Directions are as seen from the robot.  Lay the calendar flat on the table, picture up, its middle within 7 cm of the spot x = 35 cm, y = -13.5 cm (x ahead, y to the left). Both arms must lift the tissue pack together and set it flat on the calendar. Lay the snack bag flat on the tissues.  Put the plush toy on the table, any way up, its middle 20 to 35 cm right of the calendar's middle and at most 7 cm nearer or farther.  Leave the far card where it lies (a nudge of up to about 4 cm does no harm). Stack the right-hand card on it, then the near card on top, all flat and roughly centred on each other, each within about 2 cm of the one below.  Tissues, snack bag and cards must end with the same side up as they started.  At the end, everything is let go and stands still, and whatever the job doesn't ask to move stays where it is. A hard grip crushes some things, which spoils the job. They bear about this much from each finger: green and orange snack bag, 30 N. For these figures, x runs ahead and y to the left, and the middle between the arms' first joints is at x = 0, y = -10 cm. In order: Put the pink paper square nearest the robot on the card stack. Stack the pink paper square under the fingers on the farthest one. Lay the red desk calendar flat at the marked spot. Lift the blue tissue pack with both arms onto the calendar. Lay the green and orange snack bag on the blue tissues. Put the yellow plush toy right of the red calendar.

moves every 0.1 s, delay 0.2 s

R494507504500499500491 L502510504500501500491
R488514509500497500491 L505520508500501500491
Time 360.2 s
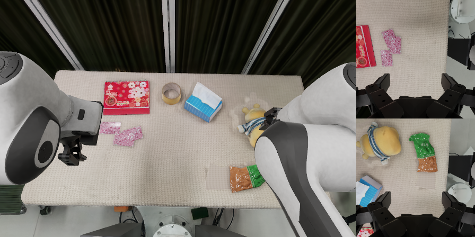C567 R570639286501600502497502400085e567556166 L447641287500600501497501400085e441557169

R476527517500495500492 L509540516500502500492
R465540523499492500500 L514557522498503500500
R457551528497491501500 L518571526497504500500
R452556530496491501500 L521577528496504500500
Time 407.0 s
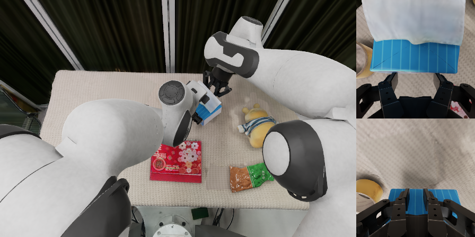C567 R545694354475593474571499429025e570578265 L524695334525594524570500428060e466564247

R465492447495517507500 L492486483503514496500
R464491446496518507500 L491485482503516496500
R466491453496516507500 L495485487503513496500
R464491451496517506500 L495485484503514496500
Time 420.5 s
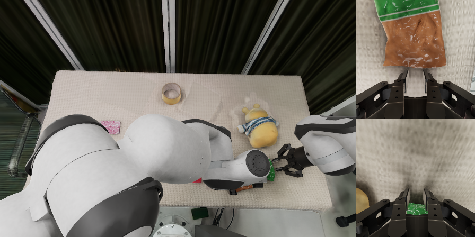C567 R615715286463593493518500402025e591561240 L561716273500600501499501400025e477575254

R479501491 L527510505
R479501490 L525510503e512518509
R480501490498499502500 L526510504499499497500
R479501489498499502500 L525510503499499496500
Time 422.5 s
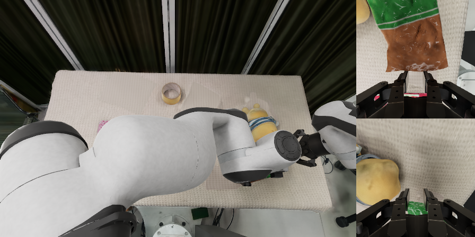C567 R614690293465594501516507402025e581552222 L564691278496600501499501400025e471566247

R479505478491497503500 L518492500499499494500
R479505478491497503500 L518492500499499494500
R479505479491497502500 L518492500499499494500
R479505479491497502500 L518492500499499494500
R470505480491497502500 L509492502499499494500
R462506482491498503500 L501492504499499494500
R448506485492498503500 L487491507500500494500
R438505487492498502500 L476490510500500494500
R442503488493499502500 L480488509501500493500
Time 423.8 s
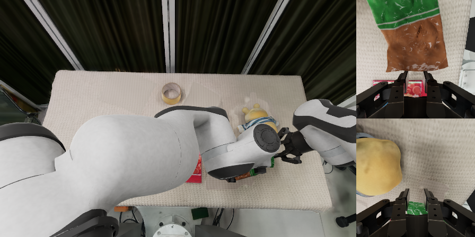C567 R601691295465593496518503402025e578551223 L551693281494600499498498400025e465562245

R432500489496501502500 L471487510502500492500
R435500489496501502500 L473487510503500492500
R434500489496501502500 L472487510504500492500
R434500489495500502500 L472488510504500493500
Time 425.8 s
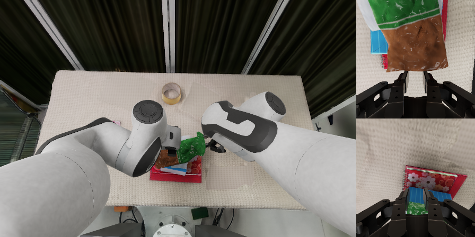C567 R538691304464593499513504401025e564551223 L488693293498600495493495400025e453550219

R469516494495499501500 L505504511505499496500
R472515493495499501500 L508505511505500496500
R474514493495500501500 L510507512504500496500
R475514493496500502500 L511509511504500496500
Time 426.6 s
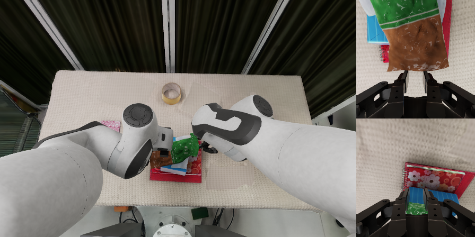C567 R533697305464593498512502401025e563553229 L483696293498600497493497400025e452550222

R477506493497498502500 L515504509503498496500
R477505493497498502500 L515502509504498497500
R477504493497497502500 L516502509504498497500
R477504493497497502500 L516502509504498497500
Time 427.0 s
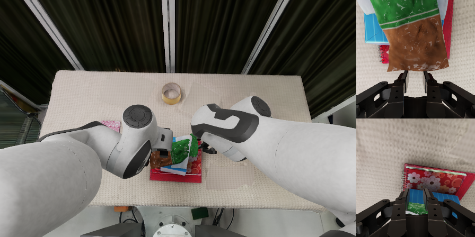C567 R533699305464593498511502401025e563554231 L483698293498600497493497400025e451551224

R477504493497497502500 L516502509503498496500
R477504493497497502500 L516502509503498496500
R477504493497497502500 L516502509503498496500
R477504493497497502500 L516502509503498496500
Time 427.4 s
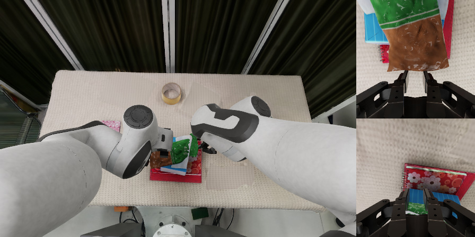C567 R533699305464593498511502401025e563554231 L483698294498600498493497400025e451551224

R477504493497497502500 L516502509503498496500
R477504493497497502500 L516502509503498496500
R478504493497497502500 L516502508503498496500
R486504495497497502525 L513502507503498496500
R495503498497497502525 L510501506503498496500
R504502500497498502523 L506501505503498496500
R513501503497498502511 L501501501503498496500
R519497505498495501500 L496502498502498497500
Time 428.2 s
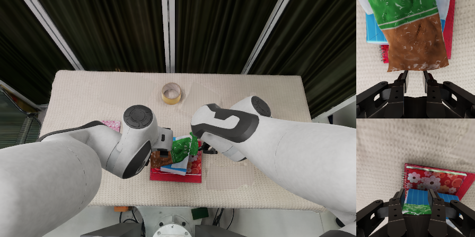C567 R533699305464593497512502401045e563554231 L483698294498600498493498400025e451551224

R523494506499493500500 L491502495501498497500
R523485505500486498500 L487502493501498498500
R523477504501480497500 L483501493502498498500
R523469503503475496500 L480500494502498499500
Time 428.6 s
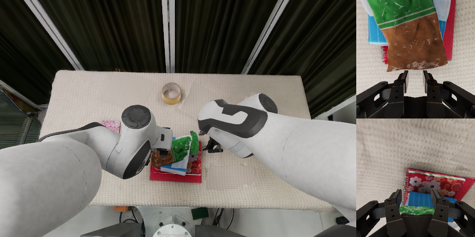C567 R538698307462593497515502401050e565553231 L484698294500600498493498400025e451551224

R524465502504474495500 L478498494503498499500
R529466503504473495535 L478494494503498500500
R532470504504473494535 L478491494504498500500
R534478505504473494533 L477485495504497501500
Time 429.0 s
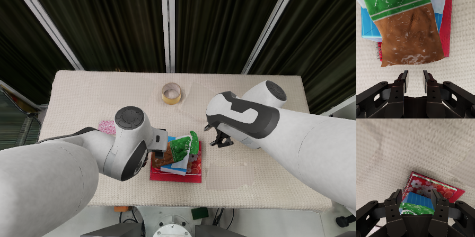C567 R543691309466594493537506407051e566552228 L481699293502600497493497400025e451550223

R534485507504473494520 L477481494503497501500
R535491508503473494508 L475476493503497501500
R535494509503473494500 L474472491502497501500
R537498512503473494500 L472470490502498502500
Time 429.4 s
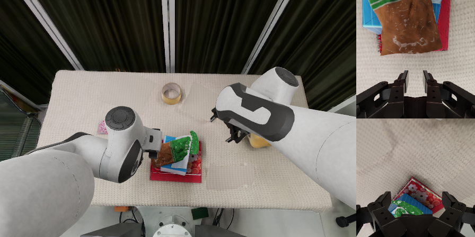C567 R552684313471595491560511421085e567551225 L476696292502600498493498400025e452550218

R538501515502473493500 L471469489503498502500
R540504517502473493500 L470471489503497501540
R540506518502473493500 L470473489503497500540
R540506519502473494500 L469475489502497500540
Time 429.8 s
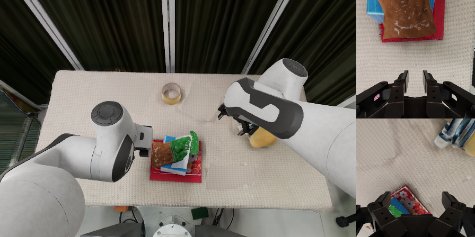C567 R561682317478597491579513440085e568552226 L469689292501600498494498400026e453549207

R541506519502473494500 L469477489502497500540
R541506519502473493500 L469478489502497500533
R542505519502473493500 L468479489502497500521
R541505520502473493500 L467480490502497500509
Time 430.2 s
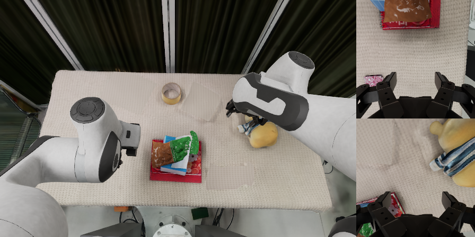C567 R571682323484598492593512465085e571553230 L461682291500600498495498400070e454549197

R541505520503473493500 L465481490502497500500
R540506520503473493500 L464481490
R539507520504474493500 L463482490
R536508518504474492500 L463483490
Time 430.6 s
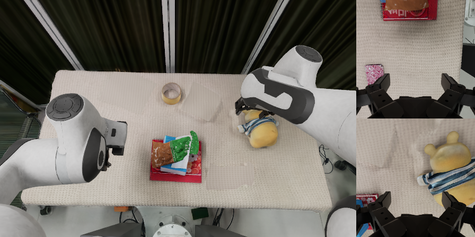C567 R581683328490599494599510491085e573555234 L453676289502600499497499400085e454550190

R534509517504474492500 L464484491501498503500
R532511515503476493500 L468486491501498503500
R531513514503479493500 L471487491501499502500
R528521513501486494500 L476489492
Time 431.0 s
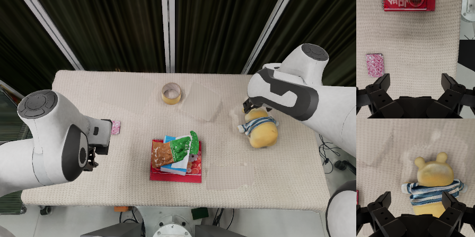C567 R590684334495600498598505518085e575557237 L444671288502600499498499400085e454551185

R526528512500492495500 L479490493e511506486
R519524508499495496500 L485493494e511505489
R514518506498497496500 L489495495
R510510504498498496500 L493497496
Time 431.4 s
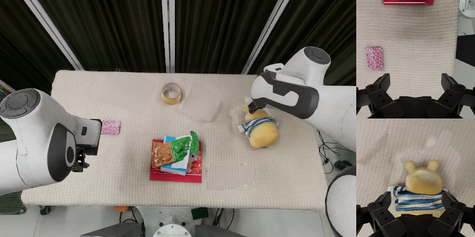C567 R596688337497600501595503530085e578559241 L439668287502600499498499400085e455552183

R509503503499498496500 L495497497
R508501502499498496500 L495498497
R508501500499498496500 L496498497
R507501500499499497500 L497498497
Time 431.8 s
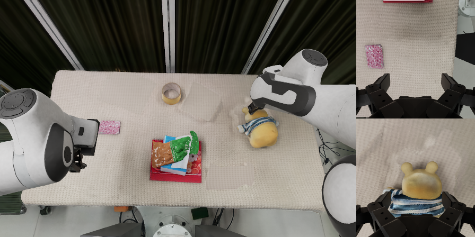C567 R597692338497600501595503531085e579561244 L438668287502600499498499400085e456553182

R505502499 L498500497
R502502500 L499501497
L500502498
L500502499
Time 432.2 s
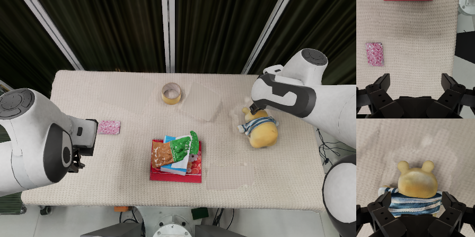C567 R599691338500600500594500533085e579561244 L437667287500600500499500400085e458553181

hold
hold
hold
hold
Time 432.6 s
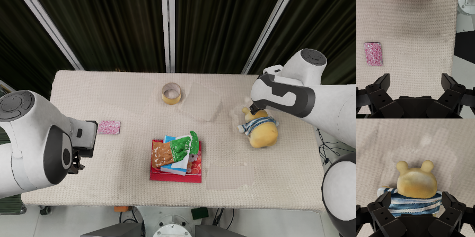C567 R599692338500600500595500532085e579561244 L436667286500600499499499400085e458553180

hold
hold
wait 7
R500507500
R501516501
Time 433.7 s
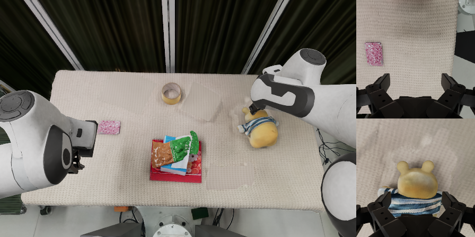C567 R599692338500600500595500532085e579561245 L436667286500600500499500400085e458553180

R501523502
R501528503
R501530505
R501529505
R501527506
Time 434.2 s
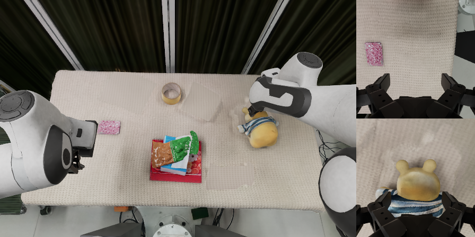C567 R599697337499600498595501532085e580563247 L436667286500600500499500400085e458553180

R501525506
R501517506
R501510505
R500506504
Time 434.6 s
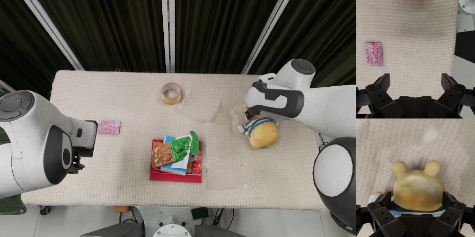C567 R599704338499600498595501533085e581566251 L436667286500600500499500400085e458553180

R500505503
R500505503
R500505503
R500504503
R500503502
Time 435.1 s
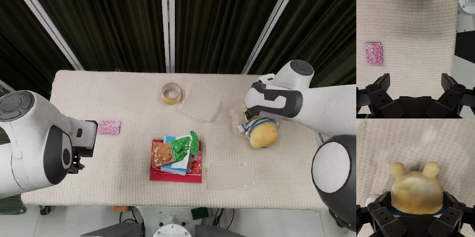C567 R599705338500600499595501532085e581567252 L436667286500600500499500400085e458553181

R500502501
hold
hold
hold
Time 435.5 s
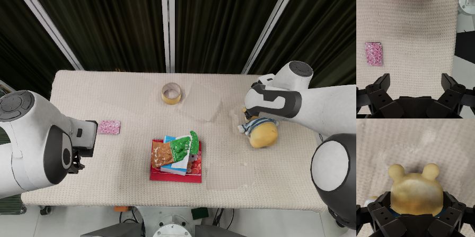C567 R599706339500600500595500532085e581567252 L436667286501600500499500400085e458553181

R500500500500499500460
R500500499500499500460
R499500499500499500460
R499500499500500500460
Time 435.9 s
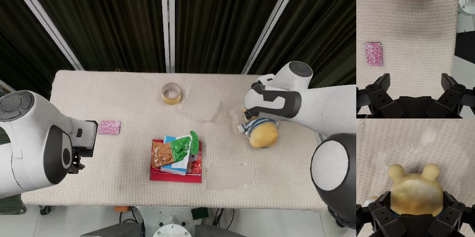C567 R599706339500600500595500533080e581567252 L436668286501600500499500400085e458553181

R499500499500500500460
R499500499500500500460
hold
hold
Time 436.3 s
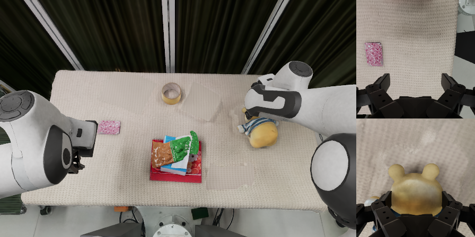C567 R599706339500600500595500533078e581567252 L436668286501600500499500400085e458553181

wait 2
R499492499
R499483499
R499474499
R499467498
R499469496
R498475495
R498482494
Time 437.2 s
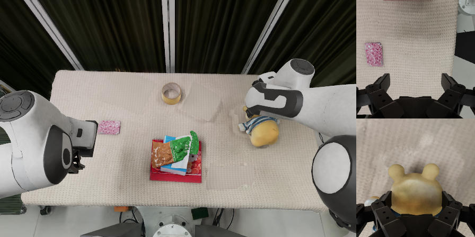C567 R599703340501600501595499533078e581566251 L437668286501600500499500400085e458553181

R497487493
R497490493
R497490493
R497490494
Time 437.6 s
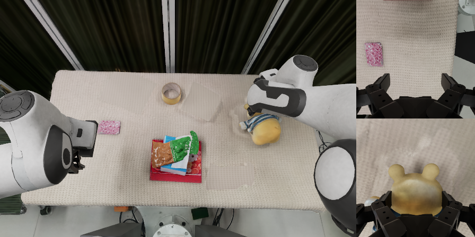C567 R600700340501600501594499533078e580565250 L437668286501600500499500400085e458553181

R498491495
R499494496
R500498496
R500501498
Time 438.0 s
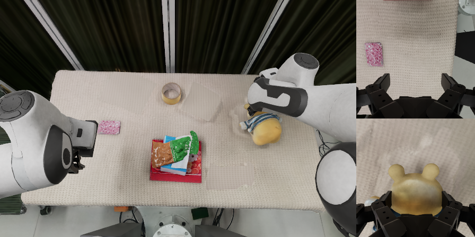C567 R599698339501600500594499533078e580564248 L437667286501600500499500400085e458553181

R500502499
R500502501
R499502502
R499501503
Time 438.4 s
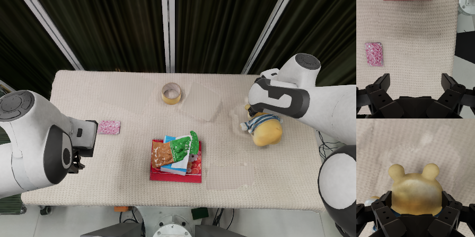C567 R599697338501600499594500533078e580563247 L437667286501600500499500400085e458553181

R499501503
R500501503
R500501503
R500501503
R500501503
R500501503
R500501502
R500501502
R500502502
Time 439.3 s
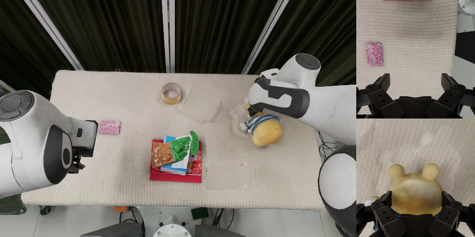C567 R599697338500600500595500532077e580563247 L437667286501600500499500400085e458553181

R500502501
R495502490
R490502479
R480501457
R472499438
R466494424
R464489417
R469492426
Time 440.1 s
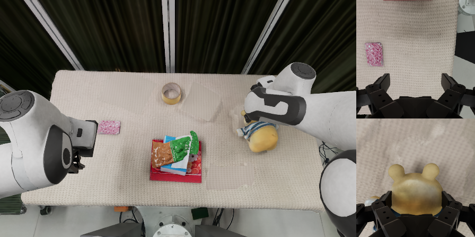C567 R594701330499600499594501533077e579561244 L437667286501600500499500400085e458553181

R475496437
R484506458
R491515475
R495517487
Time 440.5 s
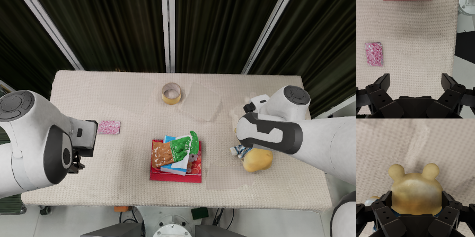C567 R586701311499600499594501534077e575555234 L437667286501600500499500400085e458553181

R497517494
R498513496
R498509497
R499505497
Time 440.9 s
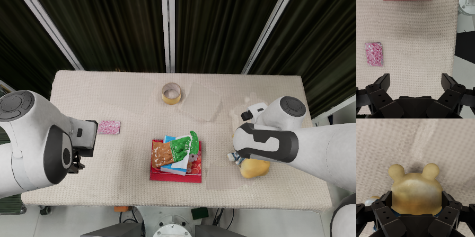C567 R584705307499600500594501534077e574555234 L437667286501600500499500400085e458553181

R499504497
R499504497499501499514
R499504497499501499508
R499504497499500499508
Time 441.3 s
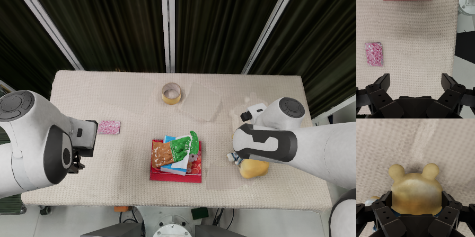C567 R584706308499600501594501533077e575555235 L437667286501600500499500400085e458553181

R499503497
R500502497
R500502498
R500501498
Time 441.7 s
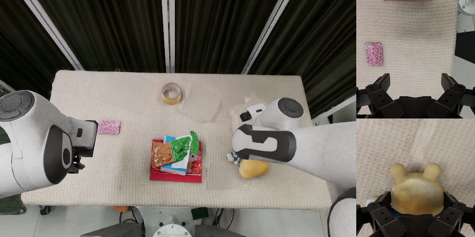C567 R584706307499600500595500533085e574556235 L437667286501600500499500400085e458553181

R500501498
R500501498
hold
hold
